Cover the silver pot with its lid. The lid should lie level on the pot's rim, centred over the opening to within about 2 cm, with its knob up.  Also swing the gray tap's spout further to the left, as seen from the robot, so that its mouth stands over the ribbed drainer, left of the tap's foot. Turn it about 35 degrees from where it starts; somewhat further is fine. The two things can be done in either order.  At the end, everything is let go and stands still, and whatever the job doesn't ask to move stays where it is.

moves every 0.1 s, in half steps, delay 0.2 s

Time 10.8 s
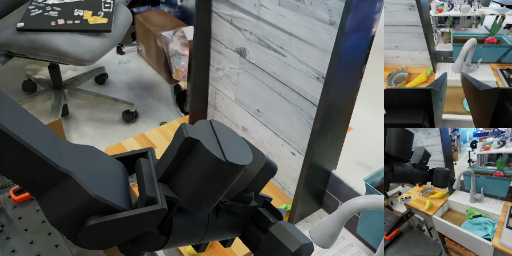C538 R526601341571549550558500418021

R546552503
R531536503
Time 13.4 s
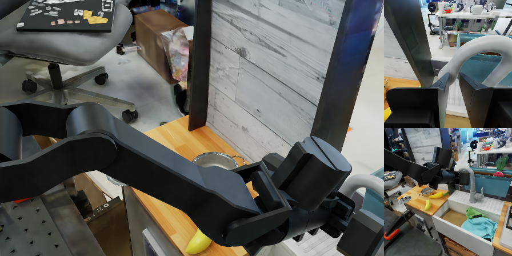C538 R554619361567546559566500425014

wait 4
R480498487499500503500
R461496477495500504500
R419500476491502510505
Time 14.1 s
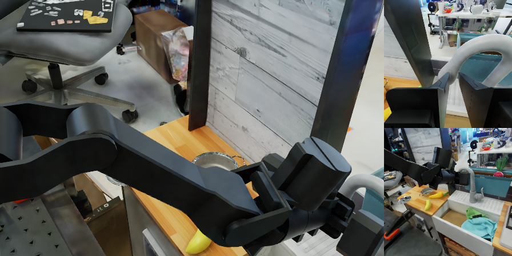C538 R554619361567546559566500425014

R388502484490502513505
R380512533489502515514
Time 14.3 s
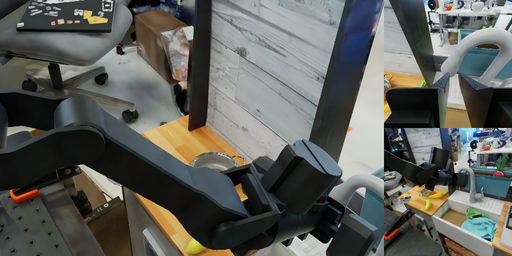C538 R548619358565549558566500425015

R391516573489502515511
R397518603489502515517
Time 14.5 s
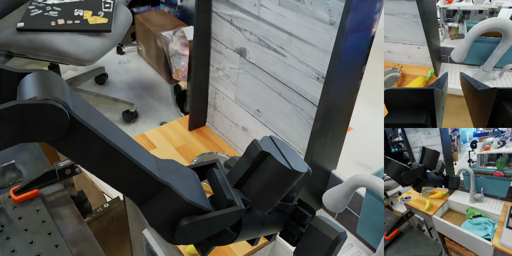C538 R536619357563554555566500425021

R399520604489502515510
R403518603491502514517
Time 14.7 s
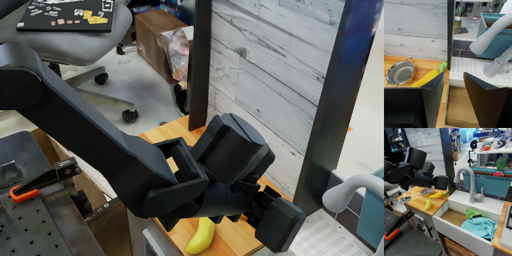C538 R525621366561560553566500425032

R403518603491502514510
R403518603491502514518
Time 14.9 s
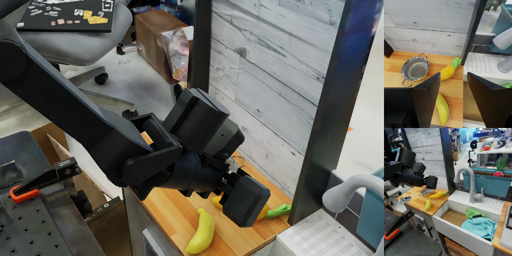C538 R515623376558565550565500424043

R404516605489502515510
R402518606489502515517
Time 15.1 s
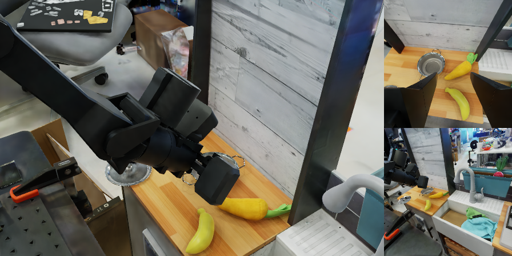C538 R505624387555569547565500424055

R402518601489504515510
R398530596491502514516
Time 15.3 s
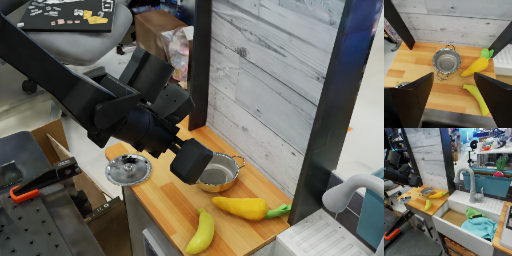C538 R498625394552573545565500424064

R399538592490502513508
R415556562494500507507
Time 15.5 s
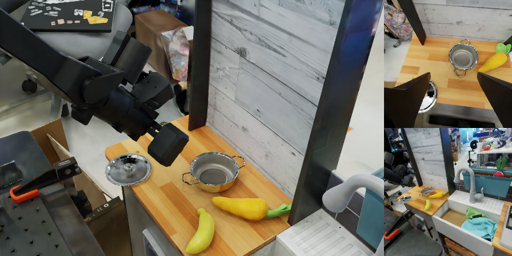C538 R488627405549577541564500423075

R432570534
R458560513
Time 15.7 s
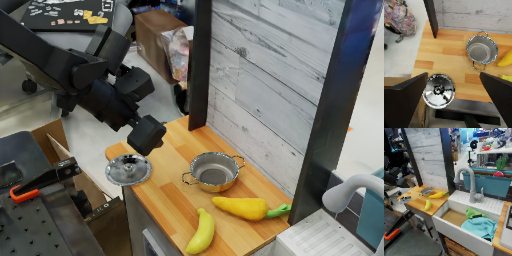C538 R475632415545581538564501423084

R471540507501502502500
R487516505
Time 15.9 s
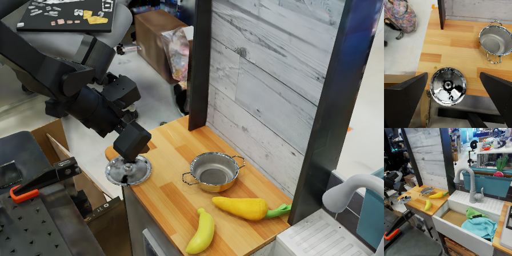C538 R469640418545581537564500423084

R498504501
hold
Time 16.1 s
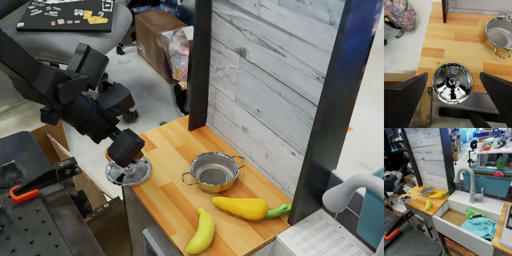C538 R467643418544582537564501423084

hold
hold
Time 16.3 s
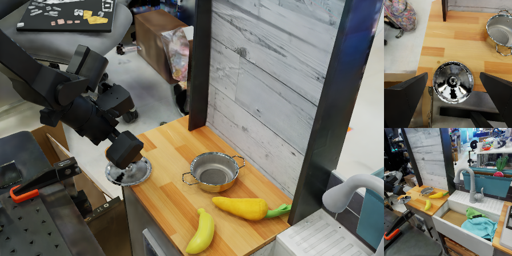C538 R467643418544582537563501422084

R497520499499500498474
R497538497500500500474
R497548497500500500467
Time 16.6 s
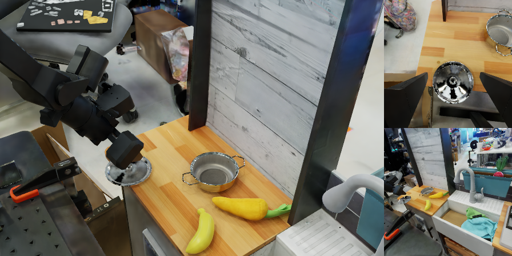C538 R467644418545581537563501422078

R497550497498498501489
R500536500500500500489
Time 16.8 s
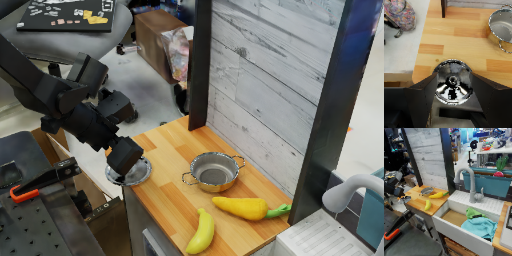C538 R467648417545582537563501422048

R503522501500500500506
R501512502500500500489
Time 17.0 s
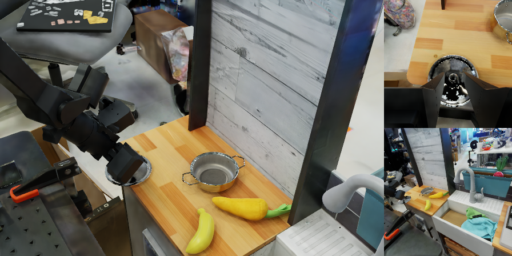C538 R466652417544582537563500423030

R500506500500500500494
R500502500502500499477
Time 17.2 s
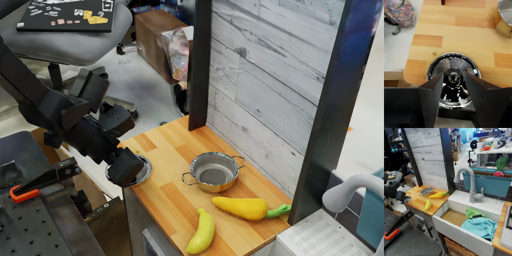C538 R466655417544582537563500423033

R500502500500500500485
R500502500500500500491
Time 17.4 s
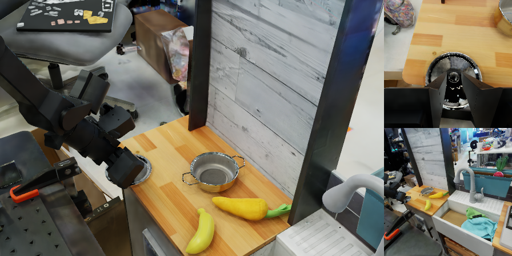C538 R466655417544582537563500423024

R501500502500500500495
R500502500500500500495
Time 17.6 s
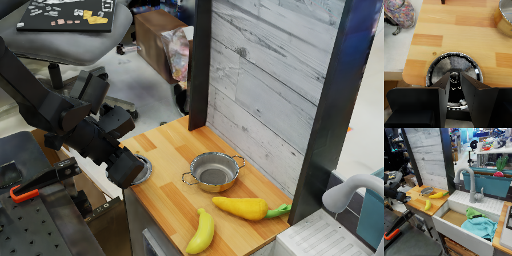C538 R466655417545582537563500423013

hold
R500500500500500500504
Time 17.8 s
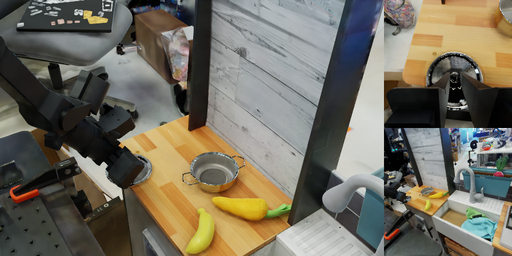C538 R466655417545582537563500423013

R508488499
R514476499
R530456495
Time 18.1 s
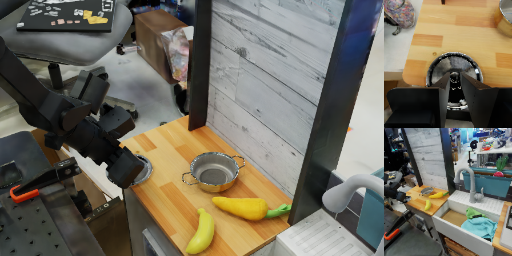C538 R467655417544582537563500423013

R541440495499500498500
R564440492
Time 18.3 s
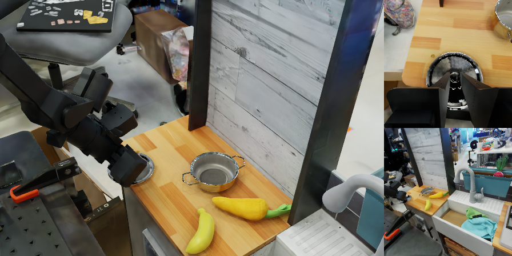C538 R468653417544582537563500423013

R578446491
R589466486
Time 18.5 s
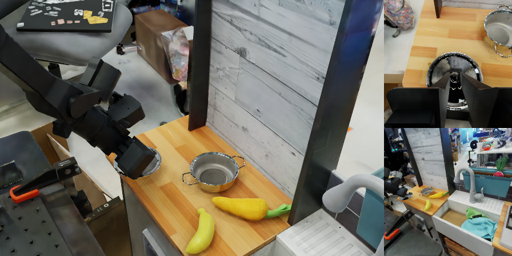C538 R473647416545582536563500423013

R594480486
R587494487501500497500
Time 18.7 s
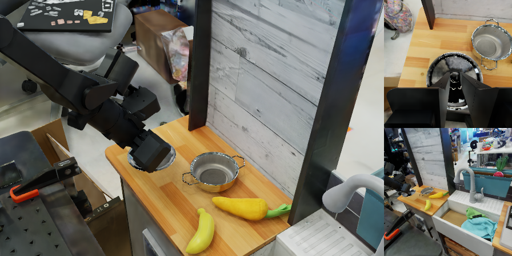C538 R479643415545582536563500423013

R579496488
R555496493
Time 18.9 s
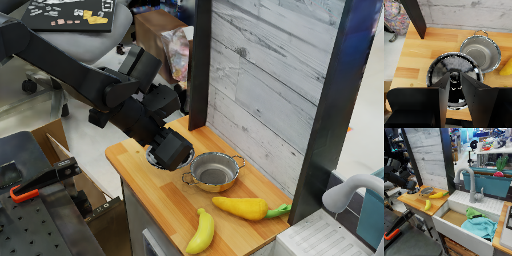C538 R491641414545582537563500422013

R539496495
R517498500
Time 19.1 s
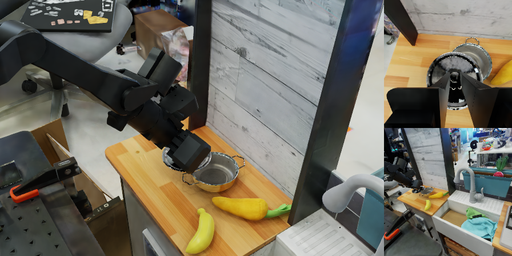C538 R498641412546581537563500422013

R506498500
hold
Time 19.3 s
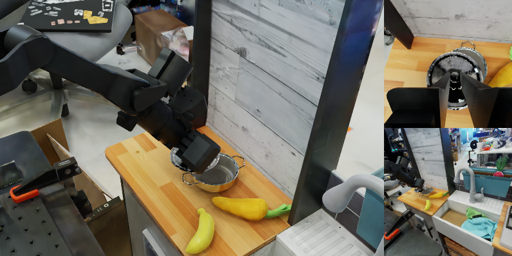C538 R501641412545581537563500422013

hold
hold
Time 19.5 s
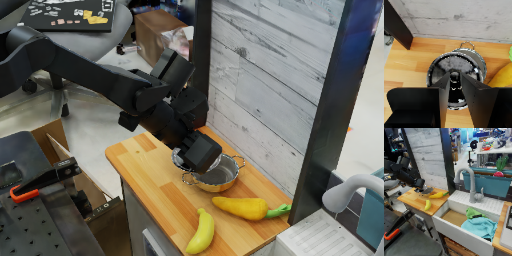C538 R502641412545581537563500422013

R517500500
R532502498
R539508495
R541516495
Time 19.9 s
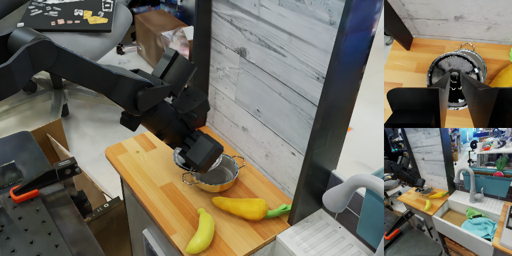C538 R502641412545581537563500423013

R526522496
R511526500
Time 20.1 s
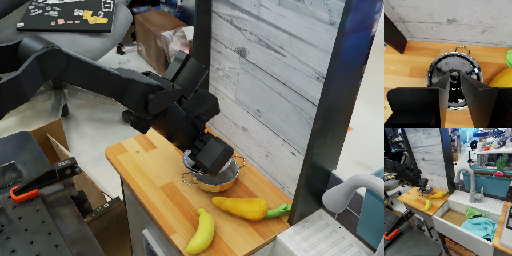C538 R508642411545581537563500422013

R503522501
R501514502
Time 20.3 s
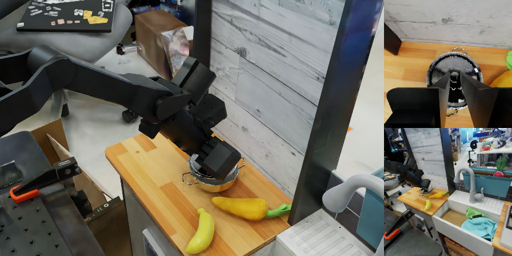C538 R510645411545581537563500422013

R501506502
hold
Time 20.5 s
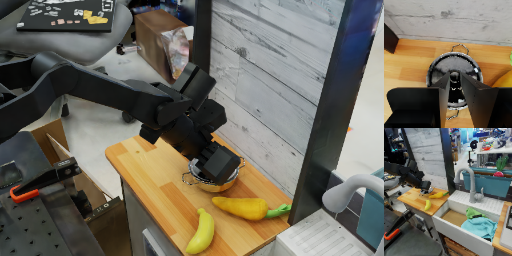C538 R510647411545581537563500422013

hold
hold
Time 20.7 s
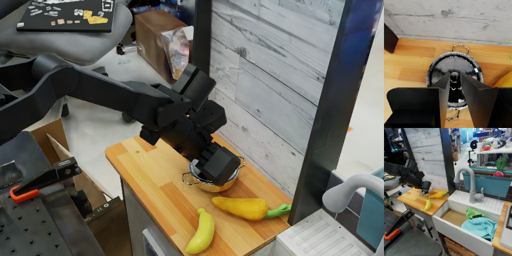C538 R510647411545581537563500422013

hold
hold
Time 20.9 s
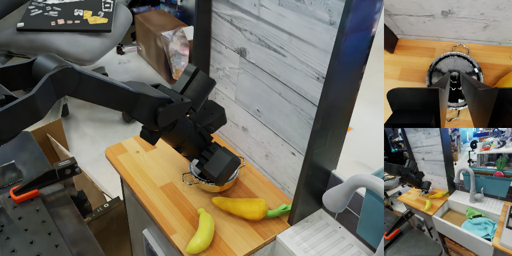C538 R510647411545581537563500422013

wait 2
R502496499500500500518
R502498499500500500518
R494476496500500500526
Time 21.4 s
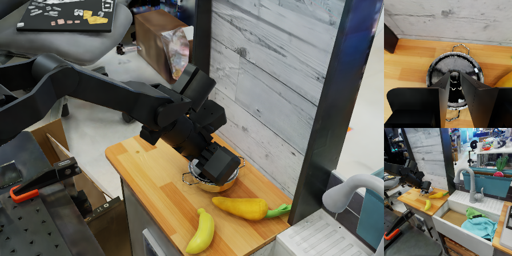C538 R510647411545581537563500422016

R485456489500500500511
R467440470500500500526
